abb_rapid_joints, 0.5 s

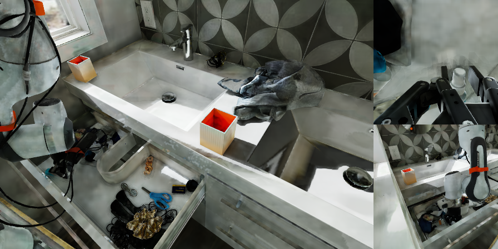R joints -8 41 17 -150 -48 177 -54, 268 173 -242, -22 14 -97, -93 -33 16, 29. Camera 111 -489 444, 62 35 -71, 44 -89 -5
MoveAbsJ [-7.7,41.0,16.9,-150.2,-47.9,177.3,-54.3], vmax, fine, tool0;
g_MoveTo 29.4;

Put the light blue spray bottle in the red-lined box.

MoveAbsJ [-8.2,40.6,17.2,-150.5,-48.1,177.2,-54.4], vmax, fine, tool0;
g_MoveTo 0.0;
